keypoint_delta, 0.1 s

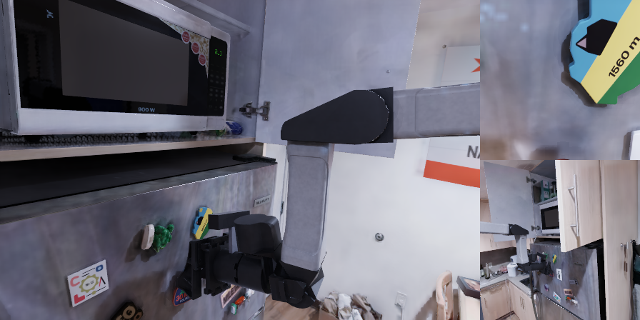R -81 341 492, -77 23 59, 63 16 76, 59. Camera 69, 1 17 99, 100 -6 0

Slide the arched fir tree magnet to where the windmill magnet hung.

R490497506506503507493500492
